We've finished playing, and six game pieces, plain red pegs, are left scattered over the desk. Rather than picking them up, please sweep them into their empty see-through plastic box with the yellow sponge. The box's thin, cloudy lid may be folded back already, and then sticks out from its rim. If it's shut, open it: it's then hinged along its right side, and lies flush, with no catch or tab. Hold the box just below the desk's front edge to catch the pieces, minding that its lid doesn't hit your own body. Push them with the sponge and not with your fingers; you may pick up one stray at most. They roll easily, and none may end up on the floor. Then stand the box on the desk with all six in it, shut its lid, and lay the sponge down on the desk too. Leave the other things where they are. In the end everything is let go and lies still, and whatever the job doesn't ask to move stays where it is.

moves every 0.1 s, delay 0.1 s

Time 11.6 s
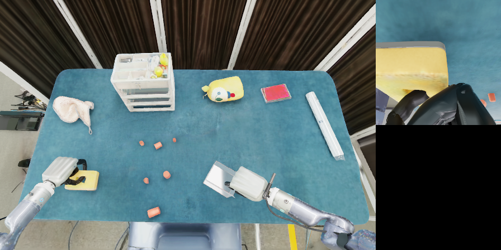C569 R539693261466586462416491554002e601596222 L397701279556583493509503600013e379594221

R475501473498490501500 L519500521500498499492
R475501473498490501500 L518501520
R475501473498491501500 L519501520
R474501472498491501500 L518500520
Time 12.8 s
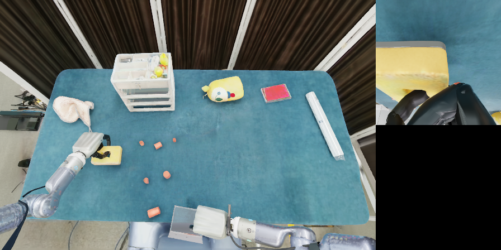C569 R508694230481582446403491521002e596603228 L417701303557582495505503600013e389597236

R474500474498492501500 L518500520500498499492
R474500473498492500500 L517500521
R473505478498494500500 L518500521
R472510483499495500500 L518500521500499500492
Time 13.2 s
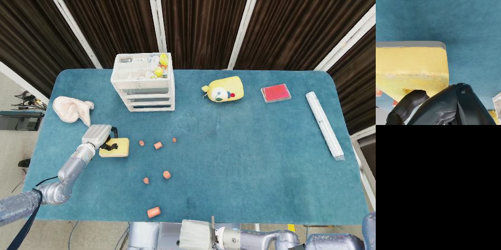C569 R498695219487580442401492511002e592609231 L424701311557582496503503600013e395598241

R472517491 L518501520
R473523498500500500500 L518501520
R474526501 L517501520500499500492
R473525500501501501500 L518500520
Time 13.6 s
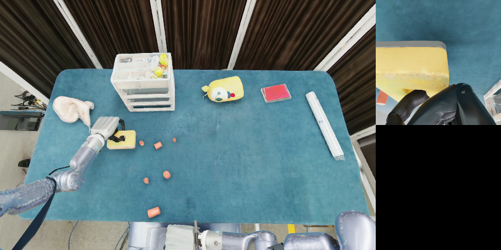C569 R488701217489580441401492507002e587619230 L430701319557582497502503600013e401600245

R473524500503500501500 L518500519500499499492
R473524500503500500500 L517501519
R472523500504500500500 L518504519500499500492
R474521500505501500500 L517505517
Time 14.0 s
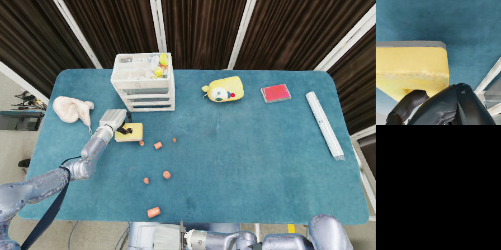C569 R476712217489583445401491506002e578632228 L437700328557582498500502600013e409602250

R483513499 L511505509
R485509500501501500500 L506509504
R484508503 L505512501
R484506501502500501500 L506513500499499500492
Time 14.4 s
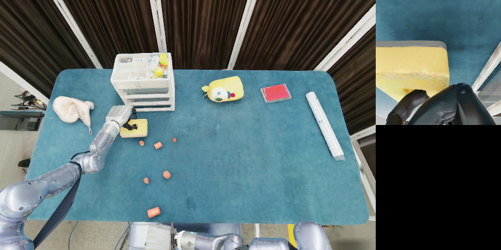C569 R469718217489585449401491507002e572639224 L441703332557582499499502600013e414605251

R487504501 L505510500
R492502501 L503505501
R493501502 L502505499
R492501502 L501505498
